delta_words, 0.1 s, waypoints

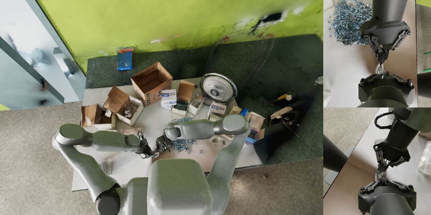R -22 1193 248, -32 92 -20, -56 -1 83, 2. L -38 1216 227, 48 88 -4, 30 -21 -93, 1. Camera 1288, 1 89 45, 100 -1 0

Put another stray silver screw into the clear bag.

R left 7 down 7 near 1 tipnear 1 cw 2 tipleft 1 close 2 L left 1 away 1 tipaway 0 close 1
